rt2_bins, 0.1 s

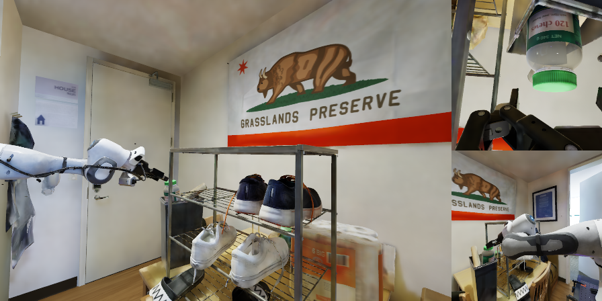R 631 414 467, 87 8 -49, -14 99 -8, 87. Camera 257 -506 601, 66 75 3, 75 -66 2

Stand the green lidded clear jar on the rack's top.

0 133 129 125 128 127 128 2
